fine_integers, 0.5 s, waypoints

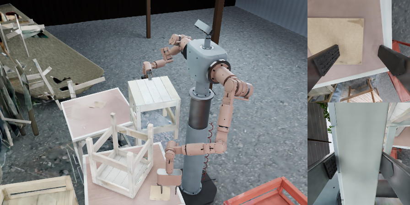R 333 -204 433, 24 97 -1, 0 -1 -100, 63. L 444 470 29, -1 0 -100, -91 41 1, 81. Camera 906 1477 1471, -28 -78 -56, -94 34 0
33296,-20443,43306,-15754,1936,-1909,6261,44396,47025,2916,16995,-26341,-139,8116

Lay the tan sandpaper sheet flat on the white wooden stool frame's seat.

33279,-20439,43296,-15773,1934,-1903,2088,44652,46604,1612,16927,-26369,-145,8162
